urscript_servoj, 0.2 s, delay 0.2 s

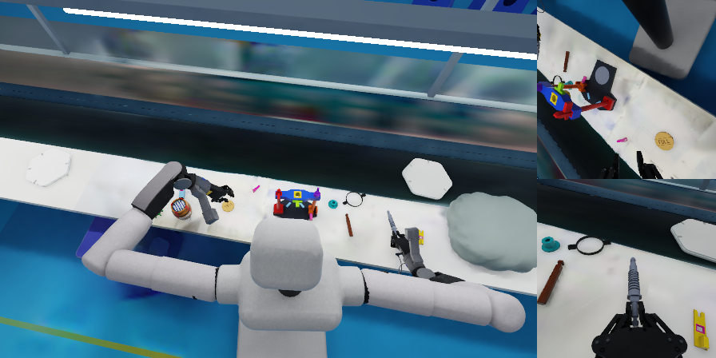R joints 56 104 -128 -103 70 -38 -6, 280 -484 70, 84 6 -54, 12 -99 8, 10. L joints -119 79 126 -108 -3 -42 -55, 364 233 244, 12 -48 -87, -37 79 -49, 27. Camera -113 34 1297, 47 3 -88, 2 -100 -2
servoj([0.9784, 1.8087, -2.2355, -1.7890, 1.2228, -0.6676, -0.1120]) # right
rq_move(219) # right
servoj([-2.0855, 1.3807, 2.2015, -1.8872, -0.0494, -0.7310, -0.9559]) # left
rq_move(156) # left

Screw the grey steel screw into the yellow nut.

servoj([0.9046, 1.9599, -1.8884, -1.9074, 0.9148, -0.4346, 0.0350]) # right
rq_move(255) # right
rq_move(154) # left
